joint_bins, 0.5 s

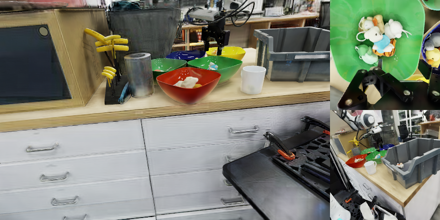R joints 8 10 -5 -121 0 136 85, 595 29 115, 9 2 -100, 99 12 9, 75. Camera -103 572 305, 81 -33 -48, -42 -91 -7

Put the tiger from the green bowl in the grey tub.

130 127 127 125 124 131 147 217
